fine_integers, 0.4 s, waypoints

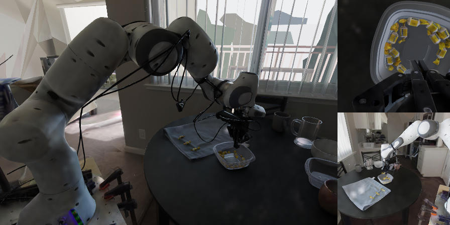R 703 -99 102, 0 -1 -100, 11 99 0, 7. Camera 35 -514 601, 51 75 -41, 82 -57 -1
70274,-9882,10170,1741,31327,-80,693

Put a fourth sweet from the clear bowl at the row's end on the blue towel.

69636,-9637,10981,1693,31465,148,0
